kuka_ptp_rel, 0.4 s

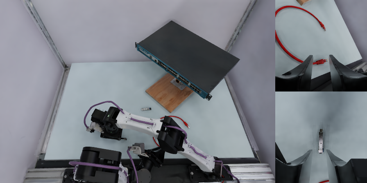R joints 67 143 131 -69 -3 -16, 186 144 53, 2 17 -98, 99 -11 0, 26. L joints -96 113 28 75 -66 -54, 106 -70 85, 87 -49 -7, -31 -65 69, 29. Camera -124 20 925, 56 2 -83, -2 -100 -3

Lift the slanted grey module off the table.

R: PTP_REL {A1 0.11, A2 0.68, A3 -1.16, A4 1.91, A5 0.14, A6 0.08}
L: GRIP(30.0)
